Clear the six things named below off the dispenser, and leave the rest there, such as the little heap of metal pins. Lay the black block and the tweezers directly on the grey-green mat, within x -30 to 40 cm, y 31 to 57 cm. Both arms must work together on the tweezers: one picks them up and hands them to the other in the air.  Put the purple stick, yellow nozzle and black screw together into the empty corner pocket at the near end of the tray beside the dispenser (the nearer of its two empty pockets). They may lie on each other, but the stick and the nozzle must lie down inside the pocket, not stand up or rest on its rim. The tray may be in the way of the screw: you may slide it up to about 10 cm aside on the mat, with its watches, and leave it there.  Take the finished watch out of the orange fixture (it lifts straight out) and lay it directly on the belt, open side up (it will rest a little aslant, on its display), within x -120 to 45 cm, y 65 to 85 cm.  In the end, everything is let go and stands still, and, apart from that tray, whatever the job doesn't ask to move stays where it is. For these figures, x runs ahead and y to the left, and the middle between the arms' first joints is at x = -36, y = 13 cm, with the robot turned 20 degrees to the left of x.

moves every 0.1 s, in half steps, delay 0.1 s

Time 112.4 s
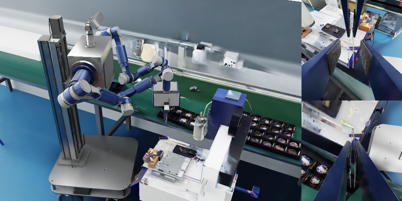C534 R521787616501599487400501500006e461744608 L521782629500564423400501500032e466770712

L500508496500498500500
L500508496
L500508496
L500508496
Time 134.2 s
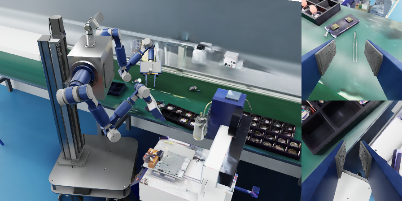C534 R519805630549586514517506402023e437777583 L500795721497564423400500505050e451783751

R487528367488528498500e441528479
R488516419492516499500e466514488
R496506470498506500500e487506496
R499502494
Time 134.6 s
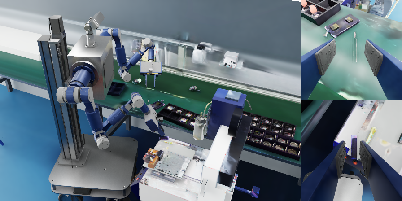C534 R517809611551586502504500400023e428782579 L500795721497564423400500505050e451783751

hold
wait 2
R500506502
R500510502
R502516502
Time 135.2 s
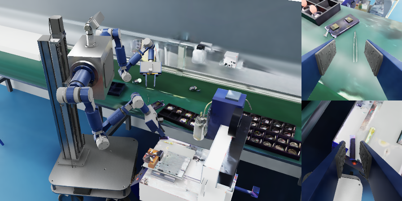C534 R517810612551586502504500400023e427782579 L500795721497564423400500505050e451783751

R506522503
R508524501
R508524501
R508520501
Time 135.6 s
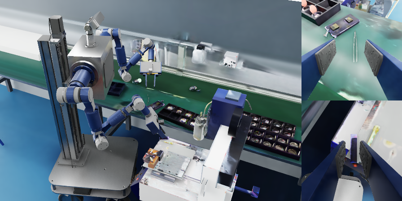C534 R519814612551586502504500400023e427782579 L500795721497564423400500505050e451783751

R508518499
R506512499
R502506500
R500502500500502500477
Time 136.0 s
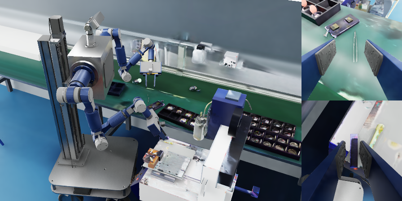C534 R520817612551586502504500400023e426782578 L500795721497564423400500505050e451783751

R500502500500502500477
R500500500500500500489
R500500500500500500489
R500500500500500500489
